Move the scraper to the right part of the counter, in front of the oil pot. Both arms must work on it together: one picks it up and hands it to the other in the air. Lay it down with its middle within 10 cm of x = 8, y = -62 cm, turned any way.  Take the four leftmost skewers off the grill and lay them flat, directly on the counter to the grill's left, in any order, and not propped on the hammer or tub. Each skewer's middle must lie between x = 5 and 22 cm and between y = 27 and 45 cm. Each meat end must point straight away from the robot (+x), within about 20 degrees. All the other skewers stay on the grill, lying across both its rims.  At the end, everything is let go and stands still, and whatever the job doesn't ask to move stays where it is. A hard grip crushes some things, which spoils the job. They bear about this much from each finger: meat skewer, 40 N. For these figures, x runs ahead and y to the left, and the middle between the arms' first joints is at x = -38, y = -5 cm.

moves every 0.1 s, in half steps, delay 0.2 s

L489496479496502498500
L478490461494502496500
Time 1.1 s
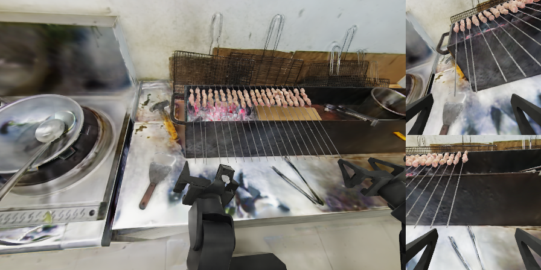C556 R620602301493537593600501507099e640627193 L508603293495535593595531493099e488624182

L453492447494502498460
L443498448494504498460
L432514464492502499469
L429524475492502497490
L429532483490502497500
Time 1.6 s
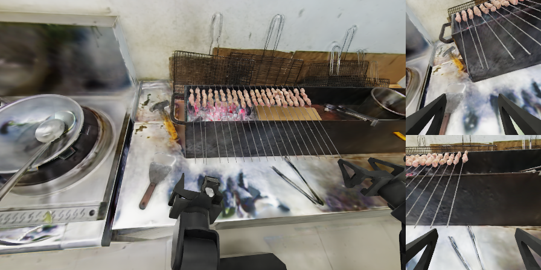C556 R620602301493537593600501507099e640627193 L500604285501541591596525488060e481620175

L423546487488500497500
L423548489488502497500
L423548487486500497500
L421548487486500497500
L423546487488502495500
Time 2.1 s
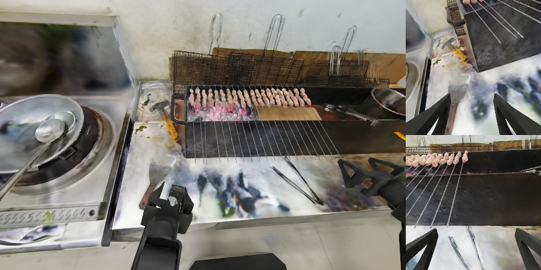C556 R620602301493537593600501507099e640627193 L486610282507546589596520482055e470613166

L423550487486500497500
L423552487486500497500
L433556490486500493500
L431564490486500495500
L438568492486500495500
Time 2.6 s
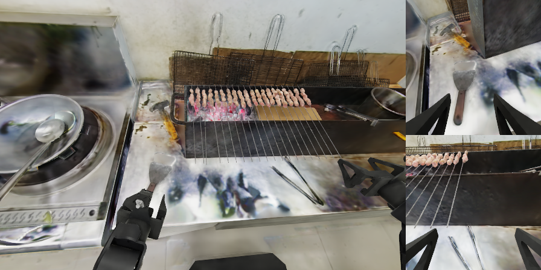C556 R620602301493537593600501507099e640627193 L472620279513552584596515477055e462605162

L442572490486500495500
L454574495486502493500
L462576498486502493500
L478548503490500495500
L484538507494500498500
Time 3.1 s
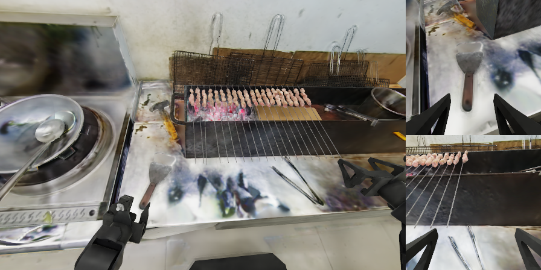C556 R620602301493537593600501507099e640627193 L460636277517559579596508473055e457601163

L489536509496504498500
L486548507492504497500
L486530505494500500500
L488522507496500502500
L494520508496502500500
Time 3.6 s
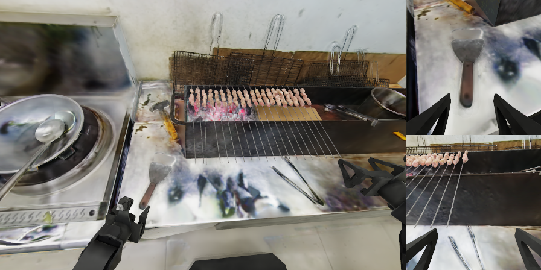C556 R620602301493537593600501507099e640627193 L458647277521562576596502471055e456601166

L494522508
L492518505
L496516506496502500500
L496516506
L496514508
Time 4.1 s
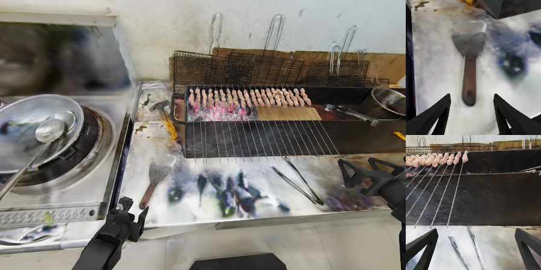C556 R620602301493537593600501507099e640627193 L456651278522563574596501471055e456601169

L496514506498502500500
L498510506
L497502508
L498498506
L498498506
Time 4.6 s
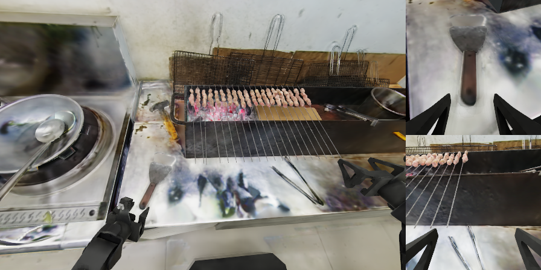C556 R620602301493537593600501507099e640627193 L456655278523564573596499470055e456601170

L498498506
L498498506
L498496504
hold
hold
hold
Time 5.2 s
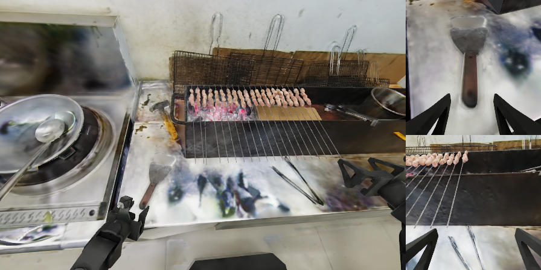C556 R620602301493537593600501507099e640627193 L456654278523564573595500470055e456601172

hold
L501516516
L502532532
L504548532
L509560521
L516554503496498494500
L520538495496498494500
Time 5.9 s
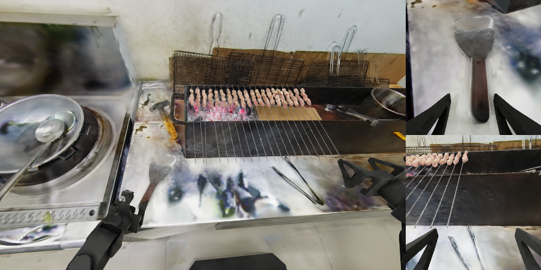C556 R620602301493537593600501507099e640627193 L453658284522564574595504469055e455602177

L516520499
L516514499500500496460
L516514499498500496460
L516510501500498496460
L516510501500498496470
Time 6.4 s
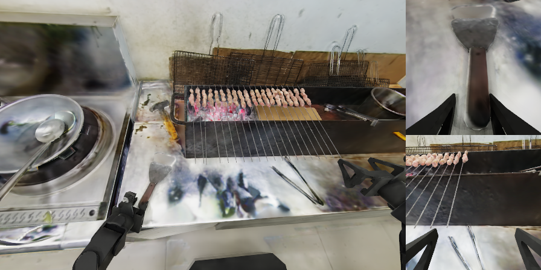C556 R620602301493537593600501507099e640627193 L454663284522565573595502469036e456603180

L518510501500500496470
L518510501500500494470
L516496495
L511480489
L509454485
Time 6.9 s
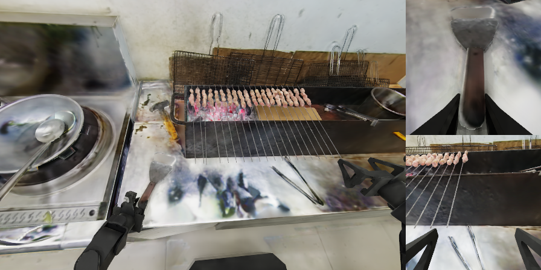C556 R620602301493537593600501507099e640627193 L454663284522565573595502469030e456603179

L505434478
L501444490506500500490
L494460500508500503490
L488476501
L486480499
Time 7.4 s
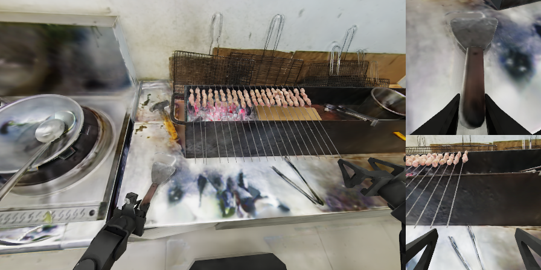C556 R620602301493537593600501507099e640627193 L458658281524566572595499469030e457603175

L488482499
L488484499
L490486499
L494492500
L498496500
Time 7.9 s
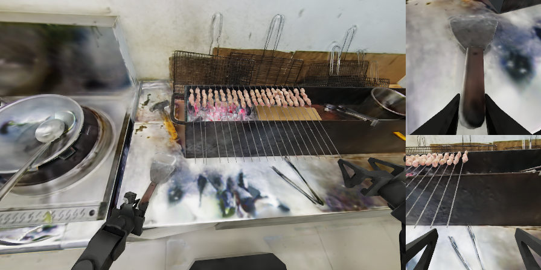C556 R620602301493537593600501507099e640627193 L457656281523565572595500470030e456603174

hold
hold
R499500486498490498500 L520488493500508500490
R498500472496480496500 L541478489500516500490
R511500459497474492500 L557470488500522502490
R519496453499474490500 L565468488500524500490
